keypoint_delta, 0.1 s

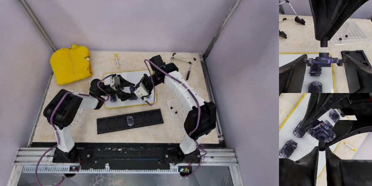R 5 732 420, -72 69 -7, -61 -58 53, 13. L -22 766 421, 99 -10 10, 10 -2 -99, 64. Camera 931, 2 89 46, 100 -2 0

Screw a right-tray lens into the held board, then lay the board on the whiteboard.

R499502500491491506507506492 L500500500496501541504499459
